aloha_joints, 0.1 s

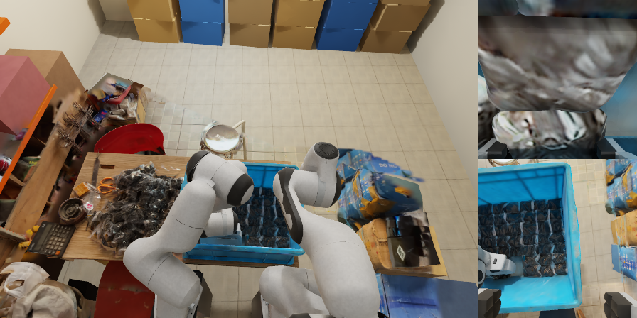R joints -1 -39 -1 -160 1 120 46, 323 -217 479, 0 2 -100, -5 -100 -2, 78. L joints -27 51 -3 -142 -44 156 58, 199 75 36, -58 -4 -81, 7 -100 0, 59. Camera -123 -11 1382, 53 3 -85, 11 -99 3
[-0.479, 0.890, -0.044, -2.472, -0.769, 2.714, 1.005, 0.75, -0.012, -0.686, -0.017, -2.785, 0.012, 2.094, 0.802, 1.00]

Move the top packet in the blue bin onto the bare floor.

[-0.476, 0.894, -0.048, -2.475, -0.769, 2.712, 1.006, 0.92, -0.012, -0.686, -0.017, -2.785, 0.012, 2.094, 0.802, 1.00]
